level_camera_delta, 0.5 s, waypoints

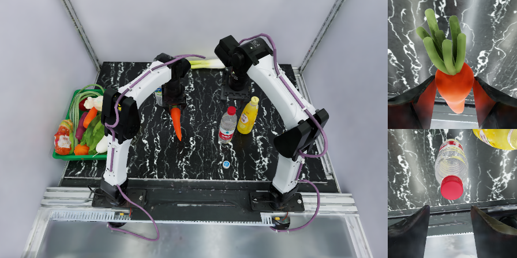R 140 616 482, 5 96 29, 99 -1 -13, 49. L -80 746 545, -3 99 12, 100 2 9, 41. Camera 884, 0 85 52, 100 0 0

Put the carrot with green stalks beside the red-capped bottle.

R500500500500500500501 L596557521509498500459
